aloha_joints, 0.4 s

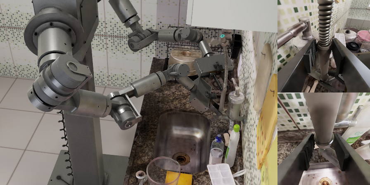R joints 135 -109 -99 -46 -48 62 49, 682 -38 211, 76 -8 -65, -11 -99 0, 30. L joints 47 98 -69 -65 -37 48 33, 686 -34 349, 40 -86 -32, -91 -42 0, 24. Torso joints 357. Base. Camera 495 -1475 1447, -10 77 -63, 99 13 0
[0.823, 1.705, -1.204, -1.140, -0.653, 0.842, 0.585, 0.25, 2.358, -1.902, -1.721, -0.800, -0.843, 1.077, 0.853, 0.31, 0.357, 0.000, 0.000, 0.000]

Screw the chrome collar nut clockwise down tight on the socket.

[0.823, 1.705, -1.204, -1.140, -0.653, 0.842, 0.584, 0.00, 2.418, -1.913, -1.769, -0.705, -0.865, 1.133, 0.982, 0.30, 0.357, 0.000, 0.000, 0.000]
